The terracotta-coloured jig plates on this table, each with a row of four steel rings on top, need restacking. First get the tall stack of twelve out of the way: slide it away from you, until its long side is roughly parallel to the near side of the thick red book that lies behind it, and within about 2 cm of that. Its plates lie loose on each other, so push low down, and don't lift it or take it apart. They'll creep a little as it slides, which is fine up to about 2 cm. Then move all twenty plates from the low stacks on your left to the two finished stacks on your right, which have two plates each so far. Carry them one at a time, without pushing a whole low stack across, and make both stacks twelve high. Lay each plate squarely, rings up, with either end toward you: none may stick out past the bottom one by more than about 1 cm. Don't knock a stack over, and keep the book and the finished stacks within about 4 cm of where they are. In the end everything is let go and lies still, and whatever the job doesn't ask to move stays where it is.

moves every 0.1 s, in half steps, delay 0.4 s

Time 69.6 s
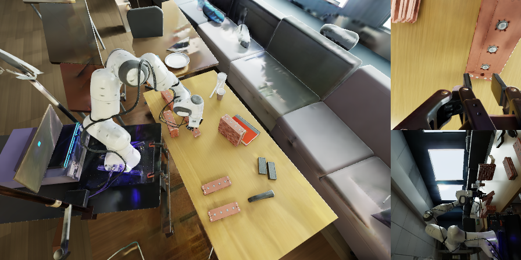C557 R497771424492599513581499559041e430617399

R509512529539506524521
R510512526533506518512
R509510525529504516500
R506508519520502512500
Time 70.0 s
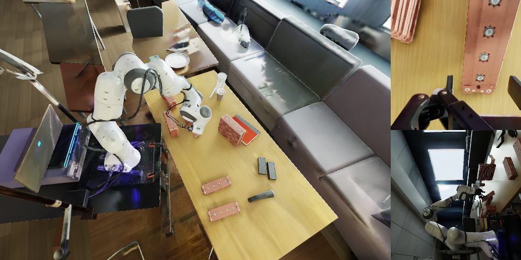C557 R498770426480591535584498554078e438619393

R504504516514500508500
R503502514507500505500
R502500512506500503500
R501498511505500504500
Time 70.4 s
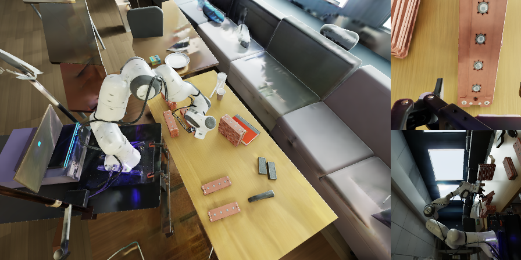C557 R499772428475584548586497550090e443622390

R502500508505500504500
R503500505
hold
hold
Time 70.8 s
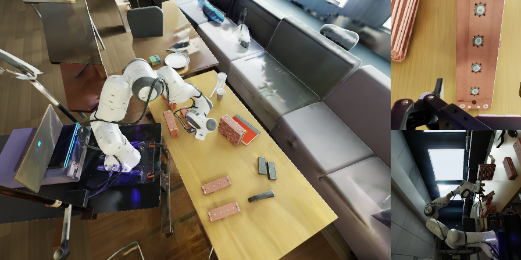C557 R499772429474583550586497550090e444623389

hold
hold
hold
hold
